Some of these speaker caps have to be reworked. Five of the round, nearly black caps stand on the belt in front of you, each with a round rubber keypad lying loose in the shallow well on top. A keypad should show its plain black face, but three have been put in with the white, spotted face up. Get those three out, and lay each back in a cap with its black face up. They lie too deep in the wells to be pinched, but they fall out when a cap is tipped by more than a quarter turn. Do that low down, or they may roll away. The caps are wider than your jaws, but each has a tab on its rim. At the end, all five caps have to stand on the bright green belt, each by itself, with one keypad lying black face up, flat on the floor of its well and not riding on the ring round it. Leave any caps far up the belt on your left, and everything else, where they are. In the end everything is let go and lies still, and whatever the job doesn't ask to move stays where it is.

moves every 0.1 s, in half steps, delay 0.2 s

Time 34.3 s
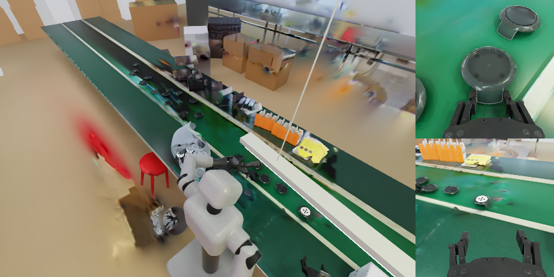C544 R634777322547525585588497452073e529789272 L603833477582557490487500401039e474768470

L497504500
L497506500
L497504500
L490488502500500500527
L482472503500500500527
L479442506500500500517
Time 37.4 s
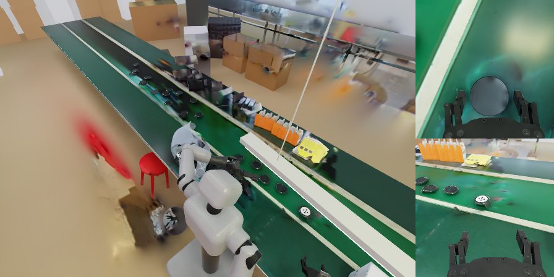C544 R634777322547525585588497452073e529789272 L579833448550583474455500411072e470752475

L500514500500500500479
L500508500500500500479
L498506499500500500486
L496506499502500501491
L496506499500498503491
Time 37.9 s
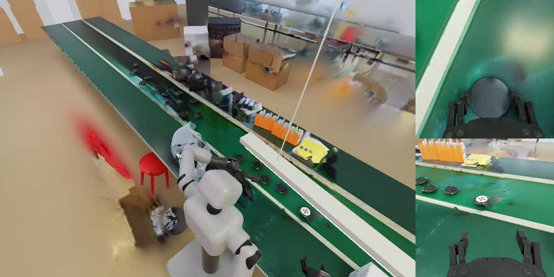C544 R634777322547525585588497452073e529789272 L580835448551582474455500411061e471752475

L497506500499498502491
L496466499
L496424499
L506434502
L510470503
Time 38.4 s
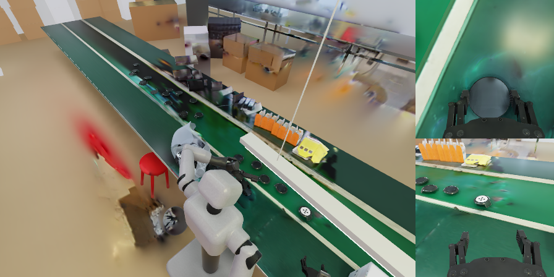C544 R634777322547525585588497452073e529789272 L578829448549584474456498410061e470751475

hold
hold
L517496511500496497490e508502499
L559494544499484492490e530512499
L607490581500468484490e554524495
L630492603498458480490e569534490
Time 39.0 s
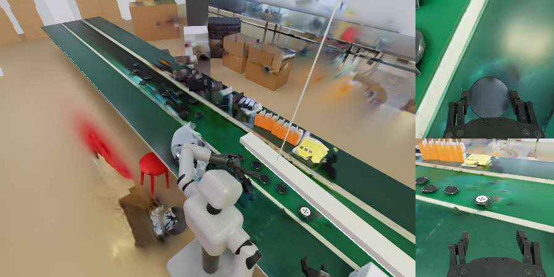C544 R634777322547525585588497452073e529789272 L584825452553582477460500408061e473751475

L623496605496456483490e572536485
L596500591495460488490e561532483
L559502557495472491490e539522488
L523502522497488495490e515510494
L505502504
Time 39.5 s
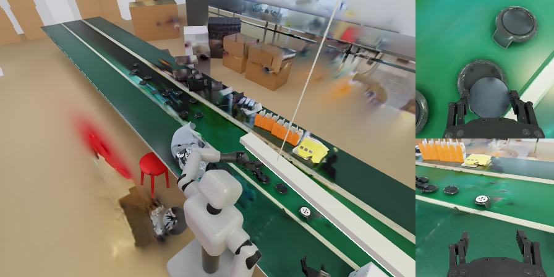C544 R634777322547525585588497452073e529789272 L610824475568573496493501400061e486757473

hold
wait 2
L523506498
L541514498
L529518496
L508520499
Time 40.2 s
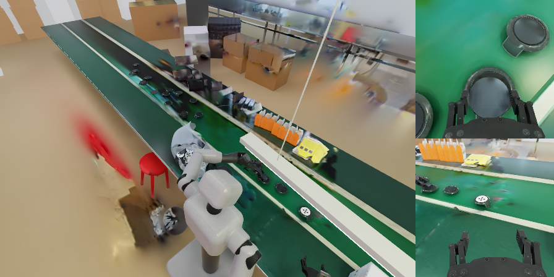C544 R634777322547525585588497452073e529789272 L615825476569572497495500400061e489758472

L489514501
L478508498
L483504502
L492504501
L496504499502500501514
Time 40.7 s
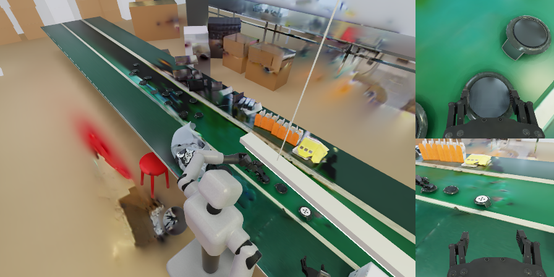C544 R634777322547525585588497452073e529789272 L614827476569572497495500400061e491759471

L496504499502500501513
L497504500499500502509
L496502502
hold
hold
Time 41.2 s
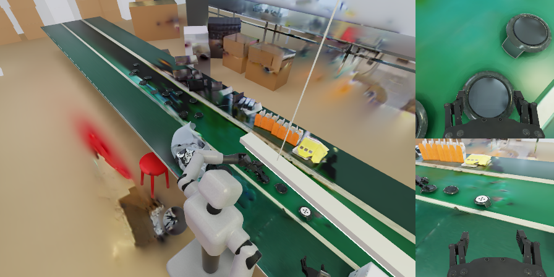C544 R634777322547525585588497452073e529789272 L613828476569573497495501400072e490759471

hold
L490456499
L479412501
L492424506
L502468504
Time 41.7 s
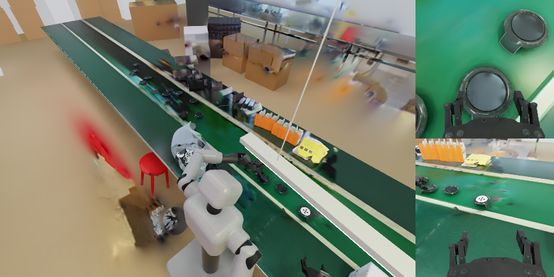C544 R634777322547525585588497452073e529789272 L610821475567574496495499400072e488758472

hold
hold
hold
L492490494500506497500e489496504
L471470473499520492500e458486509
L443450447499534486500e426476514
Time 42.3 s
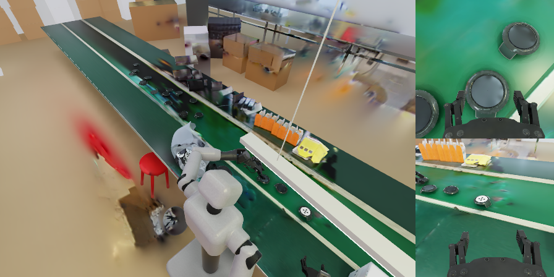C544 R634777322547525585588497452073e529789272 L610816475569572495493500400072e482754474

L418440429497542485500e407468511
L412448427497540487500e412470505
L436468449498528493500e440480500
L472486477500512497500e476492501
L495496496
